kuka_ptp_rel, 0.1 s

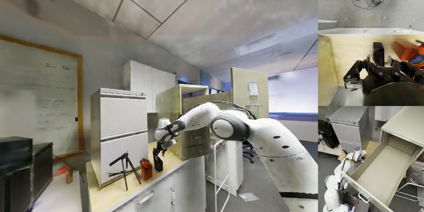R joints 12 25 -10 -94 3 131 -1, 733 34 104, 24 -1 -97, -4 100 -2, 63. Camera 49 521 540, 81 -59 2, -59 -81 -3

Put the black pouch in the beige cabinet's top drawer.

PTP_REL {A1 -0.08, A2 0.52, A3 0.05, A4 0.01, A5 0.12, A6 0.61, A7 -0.10}
GRIP(63.1)
